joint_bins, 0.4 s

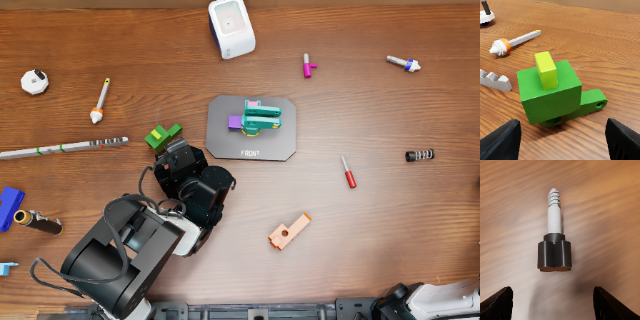R joints -51 100 55 -12 -15 -21, 297 -545 62, 54 -26 -80, -44 -90 0, 56. L joints -34 104 24 44 -58 -29, 343 185 59, 83 45 -32, 47 -88 -5, 60. Camera 49 44 896, 31 -1 -95, -2 -100 0

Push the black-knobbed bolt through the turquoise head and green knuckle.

128 128 128 128 128 128 150 112 81 144 23 125 81 157
